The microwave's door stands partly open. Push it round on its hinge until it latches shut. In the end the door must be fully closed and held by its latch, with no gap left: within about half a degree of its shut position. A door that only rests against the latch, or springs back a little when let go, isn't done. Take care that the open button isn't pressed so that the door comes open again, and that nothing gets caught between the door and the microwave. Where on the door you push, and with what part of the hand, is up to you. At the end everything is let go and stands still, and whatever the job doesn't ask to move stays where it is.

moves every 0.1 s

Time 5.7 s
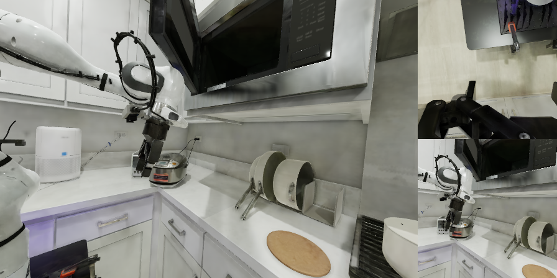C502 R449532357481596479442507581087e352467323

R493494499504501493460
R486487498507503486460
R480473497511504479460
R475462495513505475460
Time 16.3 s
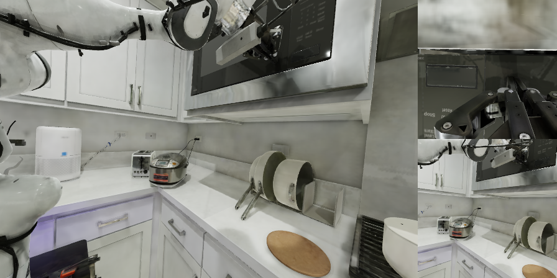C502 R548433369580526554444500583000e393472318

R476501479501500500540
R470503473501500500540
R470504471501500500540
R472504472500500500540
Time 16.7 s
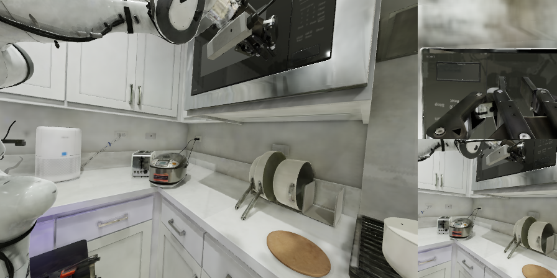C502 R542433363580526554445499583026e387471314

R475504477500499500540
R477504481499499499540
R479504483499499499540
R481503485498499499540
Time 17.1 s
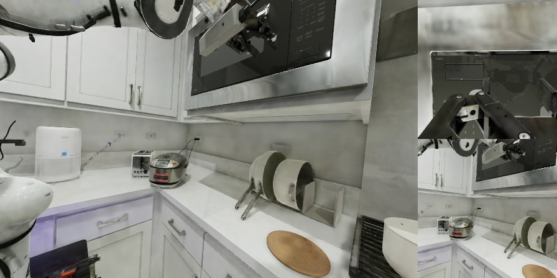C502 R537433359580526554444498583061e382471310

R483502486498500499531
R486501489498500499522
R486501490498500499513
R486501489498500499505
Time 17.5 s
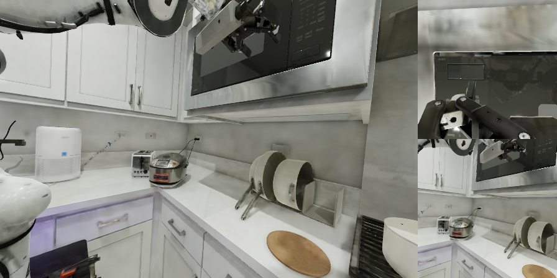C502 R535434357580526555444498583087e380472308

R485501488
R485501488
R487501490
R489501492
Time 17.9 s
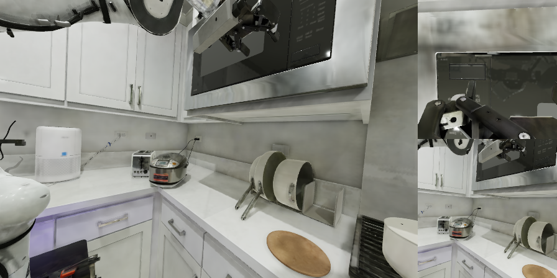C502 R534434356580526555444498583087e379472306

R490500493
R490500493
R491500493
R492500494
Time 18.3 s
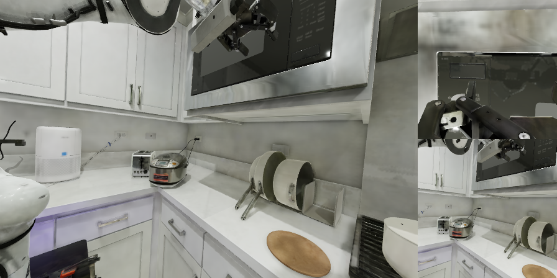C502 R533434355580526554444500583087e378473305

R494500496
R497501498
hold
hold
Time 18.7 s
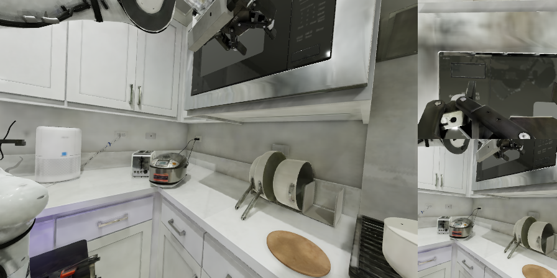C502 R531434354580526554444501583087e377473304

hold
R502499501
R502499500
R502499500
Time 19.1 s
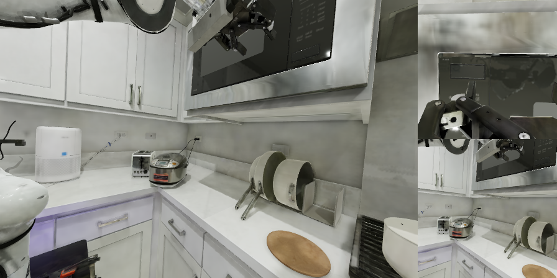C502 R531434354580526554444500583087e377473304

R502499500
R502499500
R502499500
R502499500
R502498500
R501498499
R501498499
R501498499
R501498499
R501498499
R501498499
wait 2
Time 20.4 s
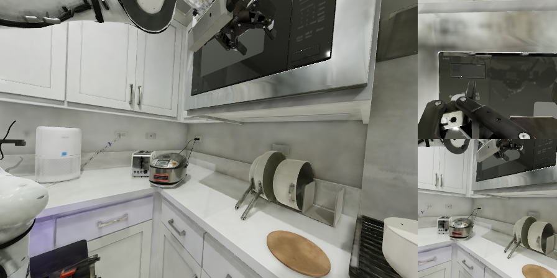C502 R531434354580526554444500583087e377473304

hold
hold
hold
hold
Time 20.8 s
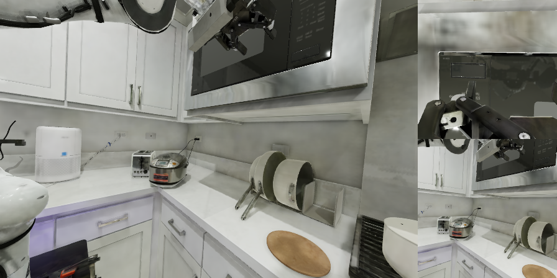C502 R531434354580526554444500583087e377473304

done
